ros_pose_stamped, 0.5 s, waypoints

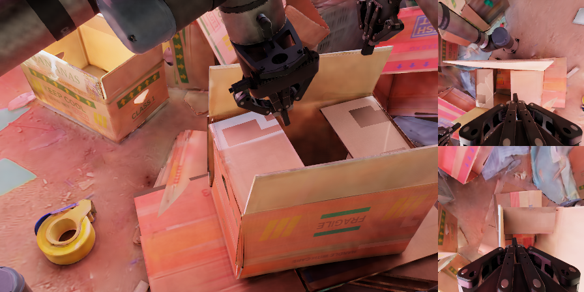R 440 -305 486, 0 0 -100, -95 -31 0, 1. L 203 -122 490, 10 -32 -94, -30 89 -34, 0. Camera -263 -51 867, 72 5 -69, 7 -100 0
right_pose: {position: {x: 0.4404, y: -0.3050, z: 0.4864}, orientation: {x: -0.809, y: 0.588, z: -0.001, w: 0.002}}
right_gripper: {position: 0.0006}
left_pose: {position: {x: 0.2027, y: -0.1219, z: 0.4904}, orientation: {x: -0.157, y: 0.972, z: -0.170, w: 0.025}}
left_gripper: {position: 0.0000}

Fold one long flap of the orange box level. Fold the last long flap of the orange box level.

right_pose: {position: {x: 0.4755, y: -0.2938, z: 0.4937}, orientation: {x: -0.809, y: 0.588, z: -0.001, w: 0.002}}
right_gripper: {position: 0.0005}
left_pose: {position: {x: 0.1673, y: -0.1332, z: 0.4970}, orientation: {x: -0.157, y: 0.972, z: -0.170, w: 0.025}}
